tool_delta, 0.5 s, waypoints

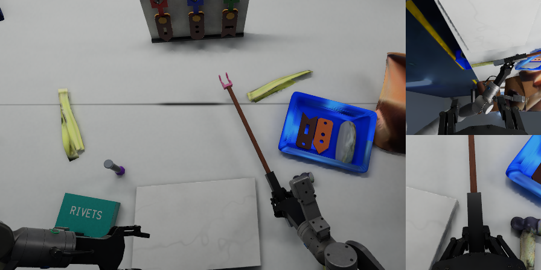R 195 803 82, -26 72 64, 93 0 37, 22. L -140 606 -54, 71 69 -10, 15 0 99, 61. Camera 864, -2 95 30, 100 2 0

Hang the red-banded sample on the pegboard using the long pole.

R449522509501498499478 L500500500500500499501
